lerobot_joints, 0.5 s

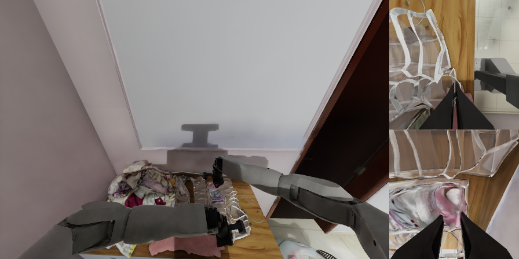R joints -66 -26 90 64 -3 -37 64, 676 -78 76, 0 6 -100, 100 0 0, 32. L joints 57 33 -99 -105 41 47 14, 388 -92 67, 0 -44 -90, -100 0 0, 3. Torso joints -73. Base. Camera 147 65 799, 89 1 -45, 1 -100 -1
{"right_j1.pos": -65.8, "right_j2.pos": -25.5, "right_j3.pos": 89.7, "right_j4.pos": 63.7, "right_j5.pos": -2.9, "right_j6.pos": -36.7, "right_j7.pos": 64.0, "right_grip.pos": 35, "left_j1.pos": 57.1, "left_j2.pos": 32.9, "left_j3.pos": -98.6, "left_j4.pos": -105.4, "left_j5.pos": 40.7, "left_j6.pos": 46.7, "left_j7.pos": 14.5, "left_grip.pos": 3, "t1.pos": -72.6, "forward.pos": 0.0, "left.pos": 0.0, "turn_left.pos": 0.0}

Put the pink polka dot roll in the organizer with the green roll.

{"right_j1.pos": -65.8, "right_j2.pos": -25.4, "right_j3.pos": 89.7, "right_j4.pos": 63.7, "right_j5.pos": -2.9, "right_j6.pos": -36.7, "right_j7.pos": 64.0, "right_grip.pos": 27, "left_j1.pos": 57.1, "left_j2.pos": 32.9, "left_j3.pos": -98.6, "left_j4.pos": -105.4, "left_j5.pos": 40.7, "left_j6.pos": 46.7, "left_j7.pos": 14.5, "left_grip.pos": 0, "t1.pos": -72.6, "forward.pos": 0.0, "left.pos": 0.0, "turn_left.pos": 0.0}
